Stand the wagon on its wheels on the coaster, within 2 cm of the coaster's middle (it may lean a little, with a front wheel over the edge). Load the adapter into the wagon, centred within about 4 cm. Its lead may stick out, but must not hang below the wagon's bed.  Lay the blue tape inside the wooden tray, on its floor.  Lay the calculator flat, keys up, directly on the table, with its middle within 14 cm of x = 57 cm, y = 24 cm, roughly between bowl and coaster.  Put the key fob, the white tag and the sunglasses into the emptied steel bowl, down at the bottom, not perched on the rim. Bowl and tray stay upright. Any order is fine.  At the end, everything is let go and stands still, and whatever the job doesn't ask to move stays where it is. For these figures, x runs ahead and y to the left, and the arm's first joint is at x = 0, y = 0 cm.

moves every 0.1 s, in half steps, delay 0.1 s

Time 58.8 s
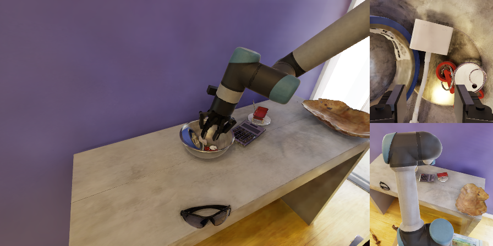C534 R520606377467595498594533509036

R474478503496502545505
R474478503494502544506
R475480501494504544500
R475484501495502542500
R477486500495502542500
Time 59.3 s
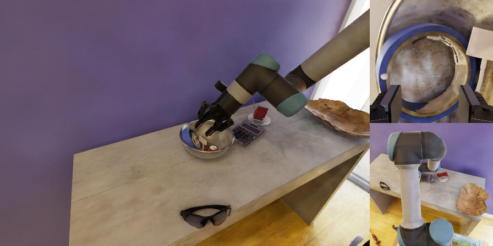C534 R514599378436577497577564506042

R477486502495502542500
R477484500494504544500
R487494501497502526500
R496502499497500510500
R502508499
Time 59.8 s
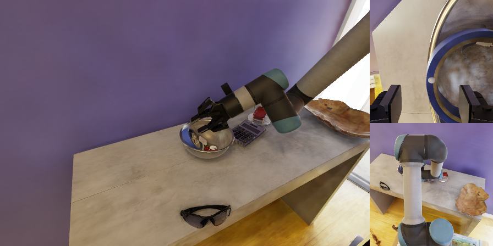C534 R509595379417555496555583503042

R501506498
R500504500
R500504500
R500504500
R501504498
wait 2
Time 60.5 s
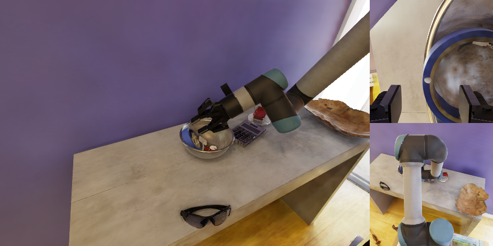C534 R509595379417556496556583503042

hold
R490508499500502500490
R481512501500504500490
R472516503500506500492
R470516502500506500500
R469518500500506500500
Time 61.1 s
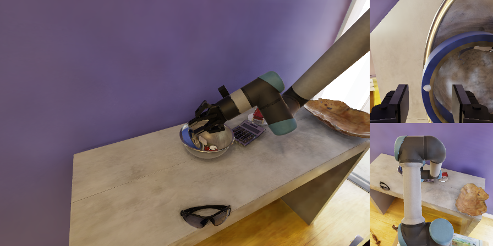C534 R506597379417556498556583501033

R469516500
R471516500500504500500
R482510499502504501468
R490504497500502500468
R497500497500500500470
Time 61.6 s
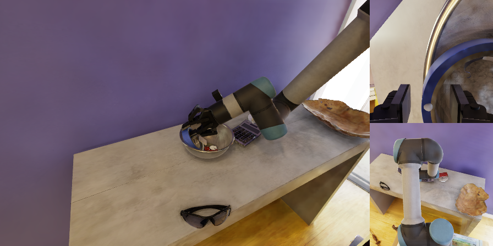C534 R500601380417556501556583499022

R497500497500500500486
R499498498502500501489
R499498498500500500489
R501500498500500500489
hold
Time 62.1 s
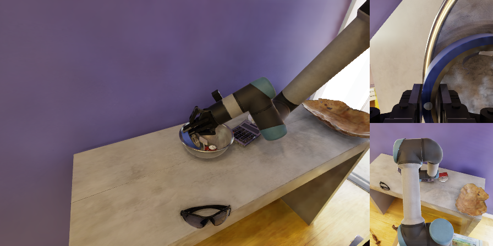C534 R500601380417556501556583499012

hold
hold
hold
R504488499500500516490
R511476499501500534490
R516466500500500546490
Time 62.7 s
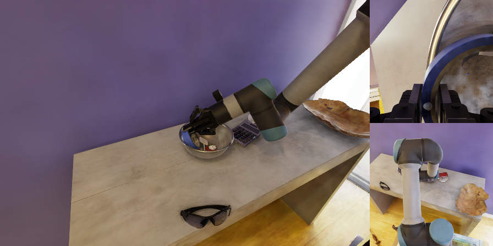C534 R500599379414551501551586499012

R516466500500500546490
R512446501499500535490
R508426502499500525490
R507424506491510502490
R506436508483520485490
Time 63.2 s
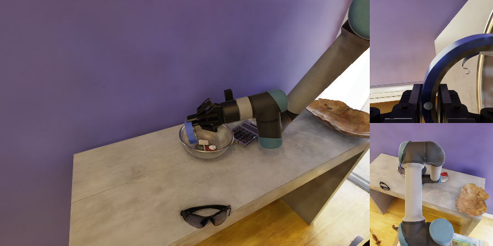C534 R503588379403526501526597499012

R510446509478530473490
R512444508479530471490
R519446507479530471490
R521446506478528473490
R527450507478528473490
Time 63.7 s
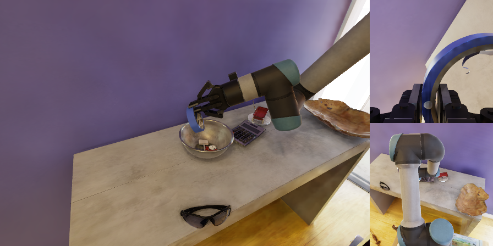C534 R506576380412546515542588476012

R529452508478528473490
R521470506486518482490
R510484503494508492490
hold
hold
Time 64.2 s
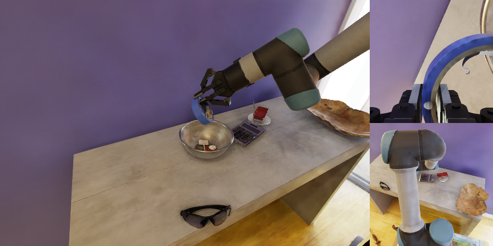C534 R510569381423560521549577460012

R499496502
R499496502
R499496502
R499496502
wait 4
R510504517501502498490
R543514562500510492490
R595532621497522481490
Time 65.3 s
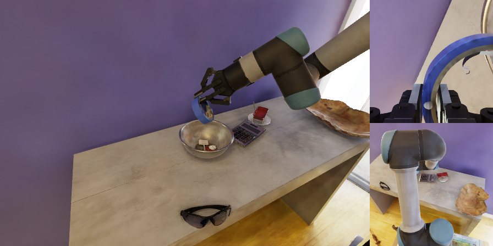C534 R511569383423560522549577460012

R657550676493534471490
R716564704490542462490
R656546636493530473490
R690550631489532470490
R745562629483538464490
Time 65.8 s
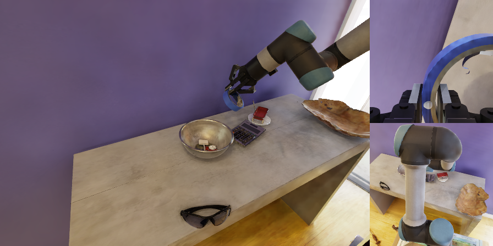C534 R545579418445576534553564444012

R720554614484534469490
R736552583479534469490
R773556556474536468490
R745548546477532471490
R734544510474530474490
